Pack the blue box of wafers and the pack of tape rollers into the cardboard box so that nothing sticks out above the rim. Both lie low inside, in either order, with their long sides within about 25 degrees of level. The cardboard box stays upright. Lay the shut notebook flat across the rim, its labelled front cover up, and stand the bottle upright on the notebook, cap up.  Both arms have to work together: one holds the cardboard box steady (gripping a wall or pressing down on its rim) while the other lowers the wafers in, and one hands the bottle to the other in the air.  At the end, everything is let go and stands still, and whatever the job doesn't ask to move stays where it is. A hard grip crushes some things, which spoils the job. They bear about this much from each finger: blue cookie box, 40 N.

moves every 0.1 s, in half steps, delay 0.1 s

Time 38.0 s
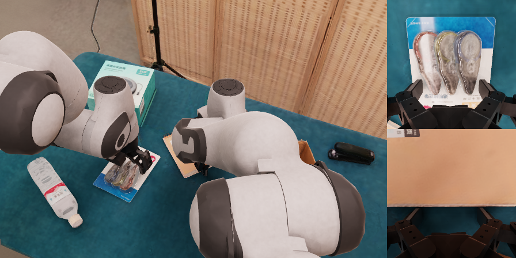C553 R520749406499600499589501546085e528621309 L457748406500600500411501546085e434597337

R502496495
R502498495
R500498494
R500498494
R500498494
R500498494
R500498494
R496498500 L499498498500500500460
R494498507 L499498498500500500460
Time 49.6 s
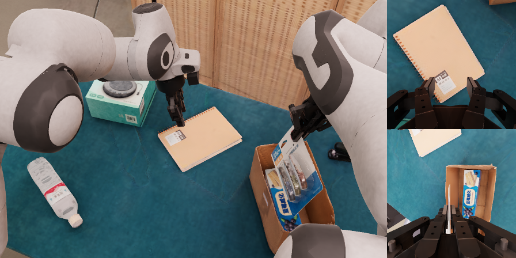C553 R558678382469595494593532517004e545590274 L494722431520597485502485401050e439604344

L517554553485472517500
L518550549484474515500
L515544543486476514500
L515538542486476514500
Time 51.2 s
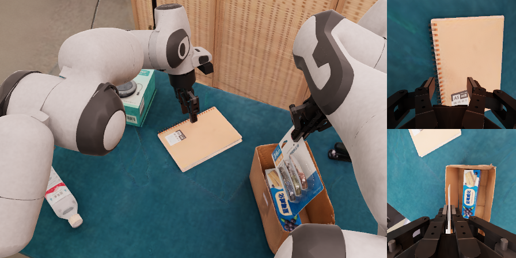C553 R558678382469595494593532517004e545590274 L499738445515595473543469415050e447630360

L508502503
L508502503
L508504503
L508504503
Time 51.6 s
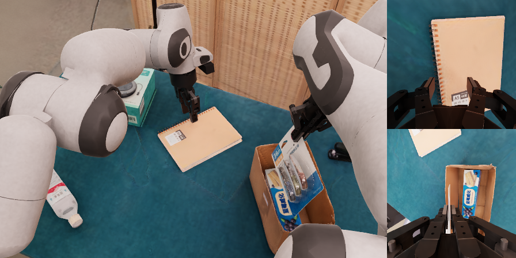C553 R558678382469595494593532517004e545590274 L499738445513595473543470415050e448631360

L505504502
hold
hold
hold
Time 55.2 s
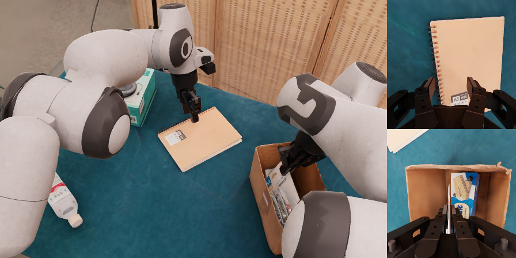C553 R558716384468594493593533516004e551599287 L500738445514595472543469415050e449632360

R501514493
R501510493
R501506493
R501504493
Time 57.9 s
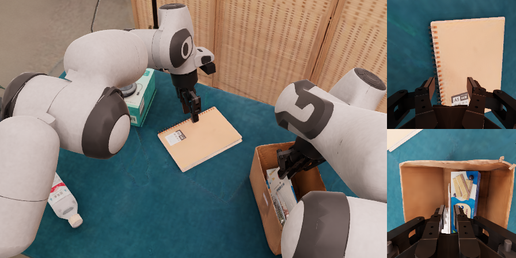C553 R559719383469595494593532517016e551599286 L500738446514595473543469415050e449632360

R500472500
R500446500
R498416501
R499398503
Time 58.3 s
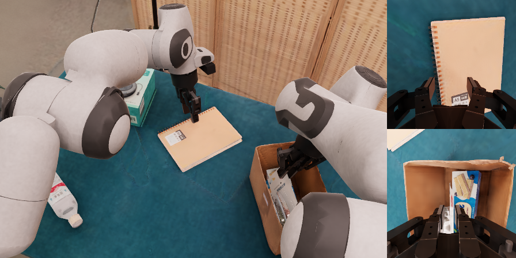C553 R558716383469595494593532517018e551598285 L500739446514595473543469415050e449632360

R500392504
R481410518499514498532
R462430535497528499532
R441464552497538499532
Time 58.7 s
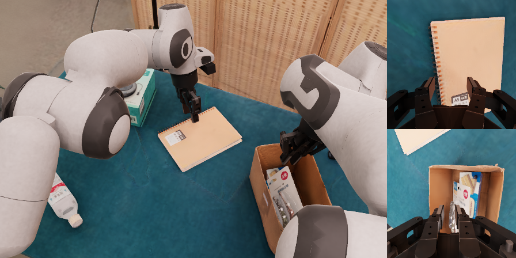C553 R557701384469595495593532516025e548594280 L500739446514595473543469415050e449632360

R425488560497542499520
R431502558497538499508
R434508566500538500500
R436510571500540500500
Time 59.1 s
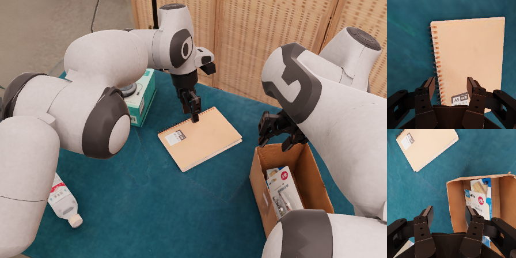C553 R547696390468595500595532499050e545593280 L500739446514595473543469415050e449632360

R445514572500538500500
R441520578500542500500
R436524582500544500500
R446526574501538502500
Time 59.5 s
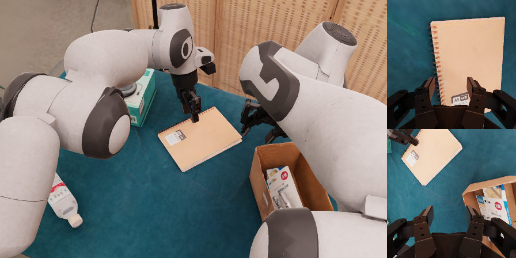C553 R537696396469595505593531482050e542594282 L500739446514595473543469415050e449632360

R441534573503542501500
R442542575503546501500
R456538563502538499500
R456550563500540500500
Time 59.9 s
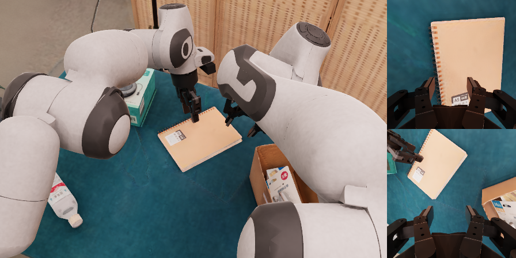C553 R528699404471595511588531465050e540596286 L500738446514595473543469415050e449632360

R457560565500544500500
R473552556502536499500
R474566554501538497500
R474578554501542497500
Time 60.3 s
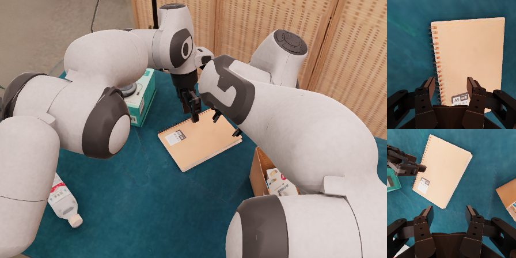C553 R521704409472595516580532450050e537599290 L500738446514595473543469415050e449632360

R483568548501536497500
R481580544501536497500
R483588544501538497500
R489582541503536497500
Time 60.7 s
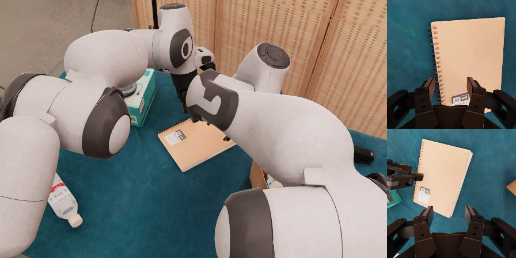C553 R517713413475595520570532436050e535603295 L500739446514595473543469415050e449632360

R488588539503536497500
R487586538503536497500
R488580535503534497500
R489570532503528497500
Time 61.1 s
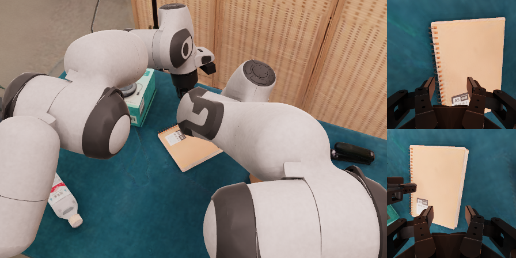C553 R515724415479595523558531425050e532608299 L500739446514595473543469415050e449632360

R491558532503524497500
R493548531503520497500
R495542530503518497500
R497538529503514497500
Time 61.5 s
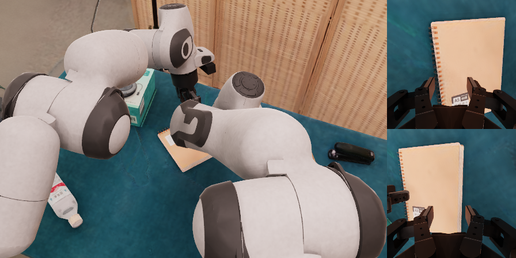C553 R514731416482595525550531419050e529611303 L500739446514595473543469415050e449632360

R496536527504514499500
R496536527504512499500
R496536527504512499500
R495534526504512499500
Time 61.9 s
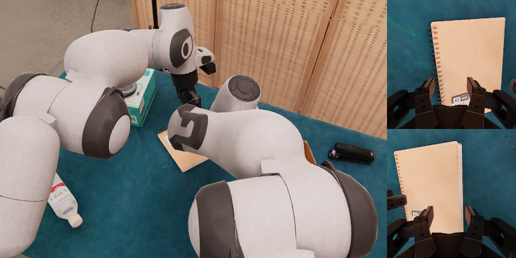C553 R513734417483595526547531417050e528613304 L500739446514595473543469415050e449632360

R495530526504510499500
R496524523503508497500
R496520523504506499500
R498516522504504499500
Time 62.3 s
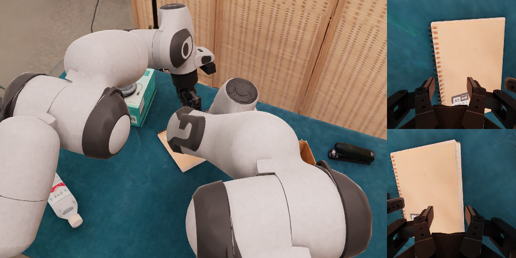C553 R513736417484595526544530416050e527615305 L500739446514595473543469415050e449632360

R498516522
R499516520
R499516518
R499514513
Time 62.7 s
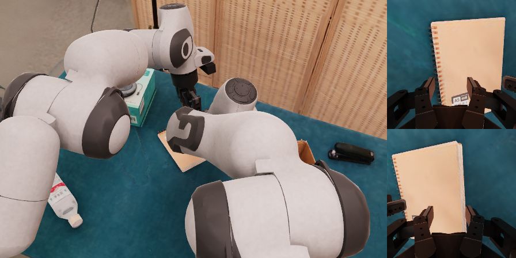C553 R513737419485595527543531415050e527616306 L500739446514595473543469415050e449632360

R497508508
R497502503
R497496499
R499494498
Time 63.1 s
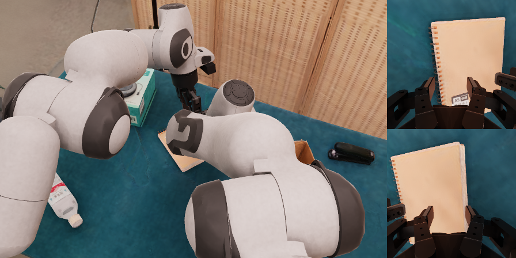C553 R513739421486595528543531415050e527618307 L500739446514595473543469415050e449632360

R500494496
R502494495
R502496495
R502496495
R502496495
R502496495
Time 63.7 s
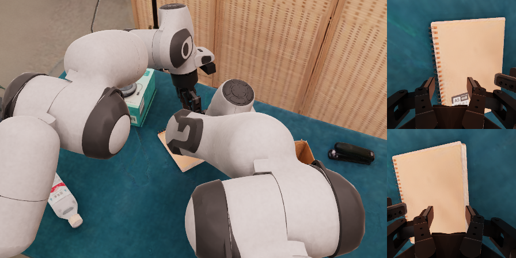C553 R513739421485595528543532416050e527618307 L500739446514595473543469415050e449632360

R500496496
R500496494
R500496494
R500496494
R500498494
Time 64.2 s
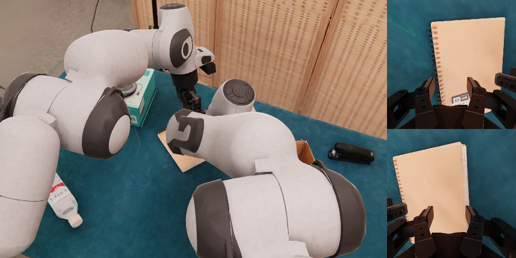C553 R513739421485595528543532416050e527618307 L500739446514595473543469415050e449632360

R501500493
R501500493
R500510496497490499500 L495508493500492500500
R501516497499484498500 L494514490500484500500
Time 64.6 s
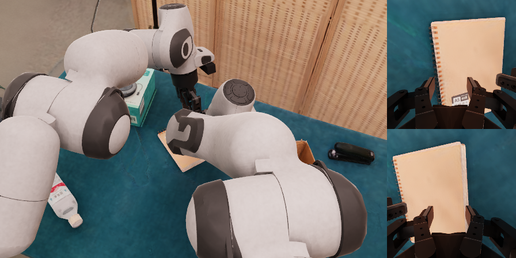C553 R513738420485595528543532416050e527617307 L500739446514595473543470415050e449632360

R500520500500480500500 L492516486500482500500
R501524502500484500500 L495520487501484497500
R502528506500488500500 L499518487500488496500
R503528507500492500500 L503512490500490496500
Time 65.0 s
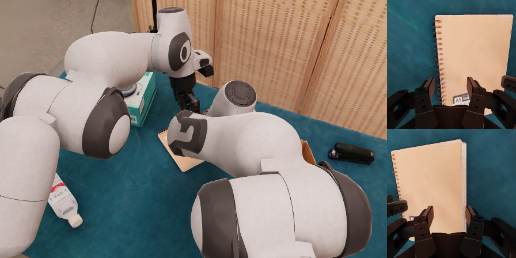C553 R513739419484595527548531418050e529617307 L498741445513595473547470417050e449632360

R499532509500494500500 L505512491500492496500
R498534512 L507514495502492495500
R498534512 L507516497502492495500
R500530515 L507514497502492495500
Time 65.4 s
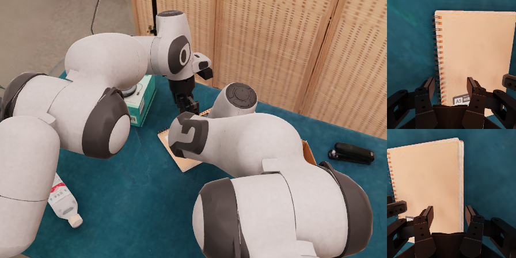C553 R513741418484595526548531418050e529618307 L498743444513595473548470418050e449632360

R500524517 L507510497500494496500
R501520519 L507506497500494496500
R501518519 L510502498502494495500
R499516520503494501500 L508502499502494495500
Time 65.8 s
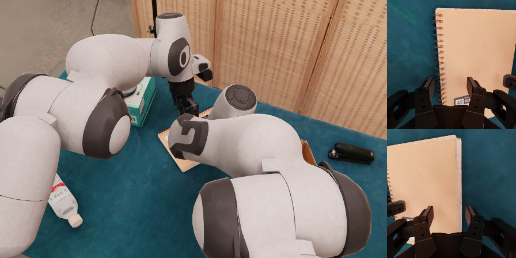C553 R513742418484595525548530418050e529619308 L497744444513595473548470418050e449633360

R499516520503494501500 L510500498502494495500
R500516522 L507500497500494496500
R499512520 L505500496
R500508515 L502500495
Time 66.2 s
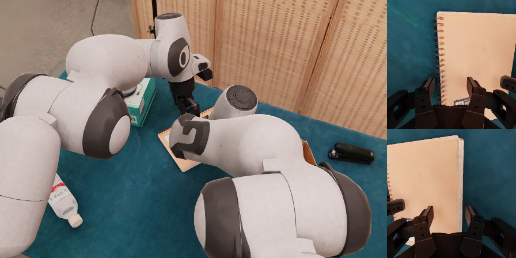C553 R513744419483595525550531419050e530620308 L498745445515595473549470418050e449633360

R497504510 L502500495
R497498503 L501500493
L501498493
R499498496 L501498493
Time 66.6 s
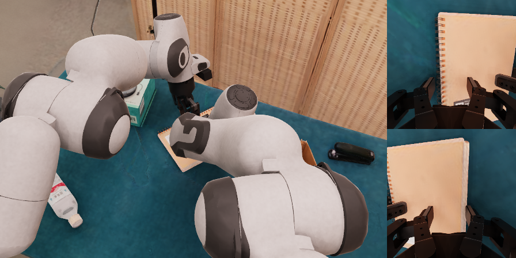C553 R513745421483595526551531420050e530622310 L498745445516595474550470419050e449632360

R500498496 L501498493
R500498496 L500500494
R500498496 L500500496
R500498496
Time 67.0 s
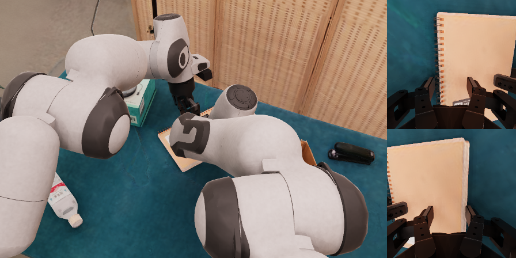C553 R513745421483595526551531420050e530622310 L499745444516595474550470419050e449632360

R500498496
R500498496
R500498496
R497498499 L501500493
R494500502 L504502490
R493500505 L504502490
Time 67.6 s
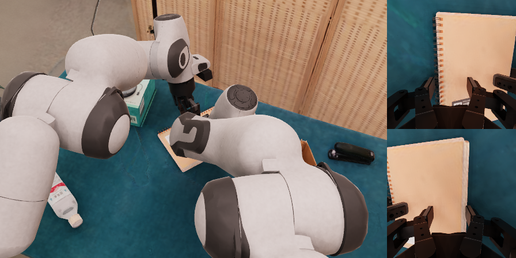C553 R513745421482595526550531420050e530622310 L499745444516595474550469419050e449632360

R492500507 L506502489
R492500507 L504502490
R491502510 L505502491
R493502509 L504504494
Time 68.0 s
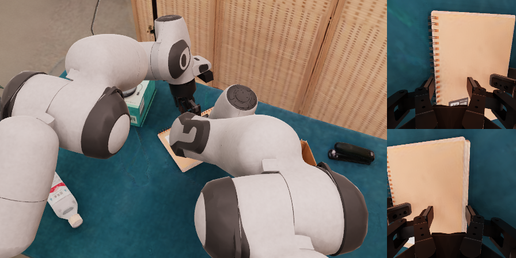C553 R513745421482595526550532420050e530622310 L499744442516595473550469419050e449631360

R493502509 L503504497
R493502509 L502504499
R493502509 L502502499
R493502509 L502502499
R493502509 L502502499
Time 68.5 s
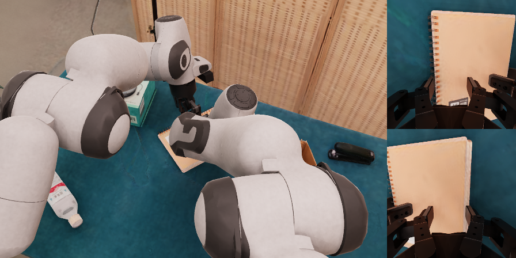C553 R513745421482595526550532420050e530622310 L500744442516595473550469419050e449631359

R495502509 L502502499
R495502509 L502502499
R495502509 L502502499
R495502509
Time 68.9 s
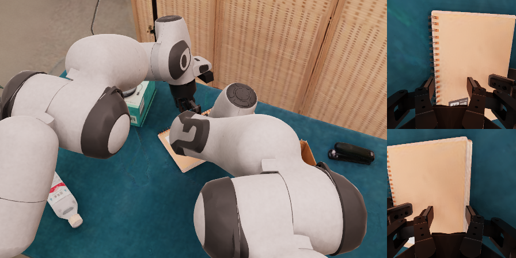C553 R513745421482595525551531420050e530622310 L500744442516595474550469419050e449630359

R495502509
R495502509
R495502509
R491496510 L508504493
R487492512 L513506488
R486490514 L516508485
R484488515 L517508482
R484470515 L519488482
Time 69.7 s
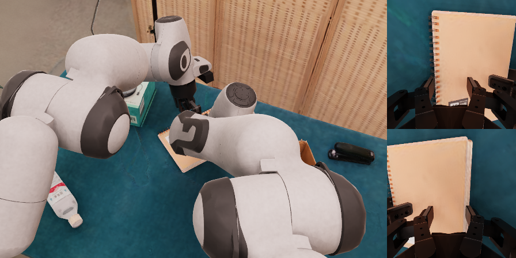C553 R513745421483595525551530420050e529622310 L500745442516595474551470419050e449630359

R484450515 L519470482
R489424511504504500500 L521444478
R491400506506504500500 L526418472
R497370497506506500500 L531386464496506500500
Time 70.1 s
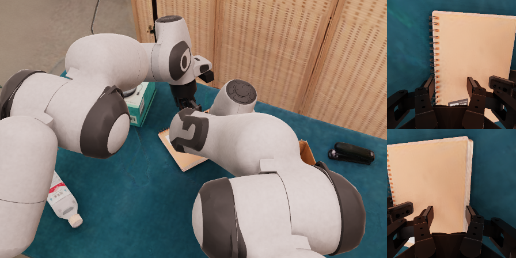C553 R513743422483596524551529419050e529621309 L500743443516596476551471419050e449628358

R500350485504506500500 L535362453494506500500
R502340473504508500500 L538350444492508501500
R504338466504508500500 L539348437490508502500
R504342462506508498500 L541350432491508504500
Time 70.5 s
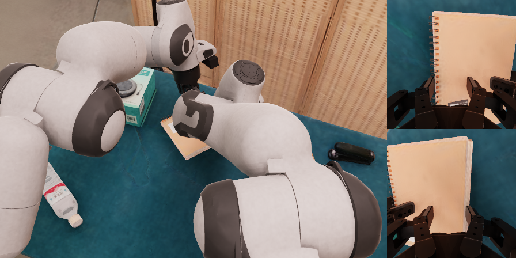C553 R516726421483596524550530418050e530612303 L503727442517596478549472418050e449621354

R505348459506506498500 L541356430491508504500
R515360451506506498500 L550366420491510504500
R522370443506506498500 L557374410491510504500
R533396433506508498500 L565398400491508506500
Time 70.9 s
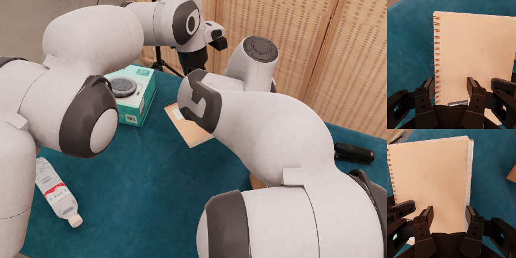C553 R519707416483596524548529417050e531601293 L508708438517596477547472417050e448613348

R542418427506508498500 L571420394491508506500
R537440431506506498500 L567440398491508506500
R540460428506504498500 L567458393491508504500
R542472427507502497500 L567468393491506504500
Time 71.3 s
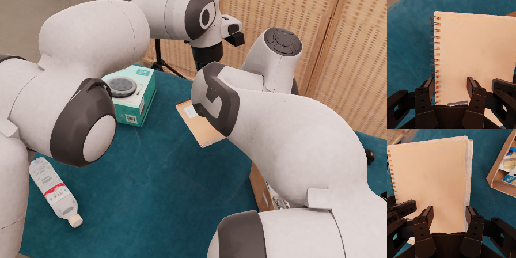C553 R527697407484596524544529415050e533594283 L517699429516596477546472415050e450607343

R536478434508500499500 L561472400491506504500
R540482432508500499500 L567474400493506503500
R544482433511500500500 L572474400494504502500
R538484439511502500500 L566474407496504501500
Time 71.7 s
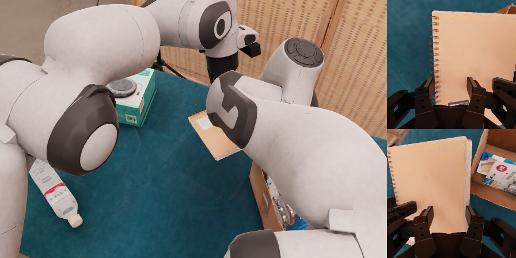C553 R536696398485596523544527414050e535589275 L525699419515596474545470415050e451605339

R541484436513502499500 L569472403
R542484433513502499500 L570472401496506501500
R536484440513502499500 L564472407496506501500
R539484437513502499500 L567472404496506501500
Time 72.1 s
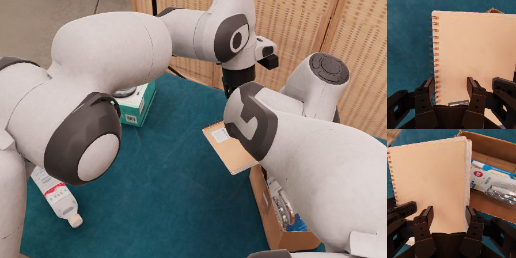C553 R545696388485596522543527414050e536586269 L534699410514596474544470415050e454604335

R543484435513502499500 L569472403498506501500
R537484442513502499500 L562472408498506501500
R540484439513502499500 L567472404498506501500
R541484436513504499500 L568472401496506501500
